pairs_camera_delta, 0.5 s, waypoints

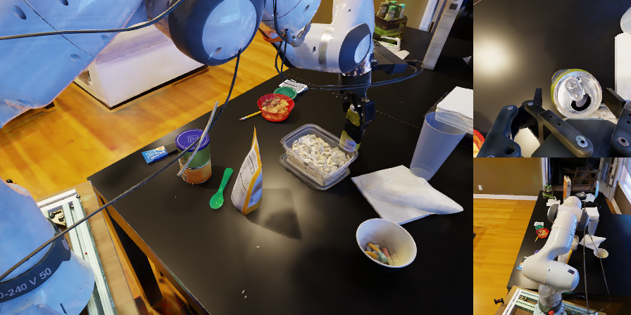R 331 -108 886, 27 67 69, 24 65 -72, 88. Camera 623, -1 -75 -67

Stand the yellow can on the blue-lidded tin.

position x=+9 y=-2 z=+2 rotation rx=-0.2 ry=+1.0 rz=-2.3
